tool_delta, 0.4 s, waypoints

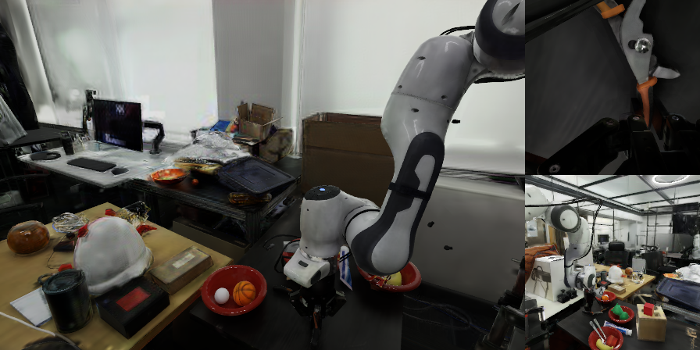R 131 562 475, 2 100 -3, 100 -2 -3, 16. Camera 586, 0 35 94, 100 0 0

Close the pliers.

R497506504502502502484
